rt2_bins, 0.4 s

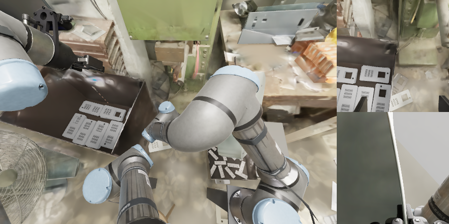R 317 -183 172, -13 -88 45, -68 41 61, 7. L 373 352 430, 49 0 -87, 0 -100 0, 88. Camera 64 -9 760, 44 15 -88, 15 -98 -9

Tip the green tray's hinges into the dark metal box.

0 135 143 115 114 134 128 255 128 128 128 128 128 128 0
